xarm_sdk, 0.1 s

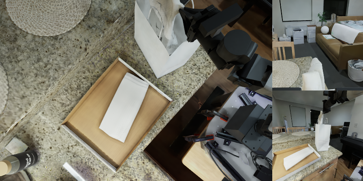R 510 -11 465, 94 -34 -6, -34 -94 1, 7. Camera 422 309 1066, 8 -11 -99, -78 -63 0
arm.set_servo_cartesian([510.3, -10.6, 465.1, 166.6, -86.4, -6.7])
arm.set_gripper_position(81)

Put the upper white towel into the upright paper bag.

arm.set_servo_cartesian([497.9, -7.8, 430.0, 167.5, -86.4, -7.7])
arm.set_gripper_position(0)
